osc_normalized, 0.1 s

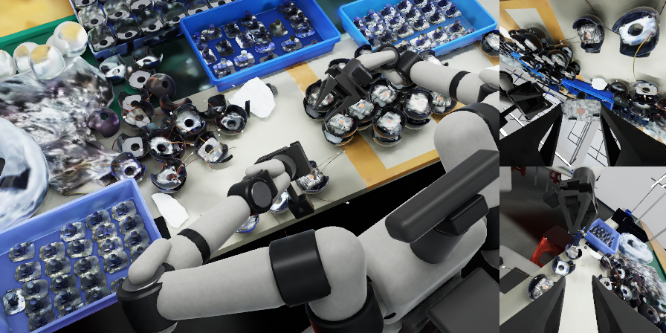R 405 -199 218, -18 94 -30, 84 31 44, 35. L 360 -68 205, 43 -60 -67, 38 80 -47, 49. Camera -141 409 1282, 42 -31 -85, -59 -80 0

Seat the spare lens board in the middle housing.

[0.002, 0.000, 0.003, 0.000, 0.000, 0.000, 0.21, 0.008, 0.004, -0.038, 0.058, 0.069, 0.057, 0.15]
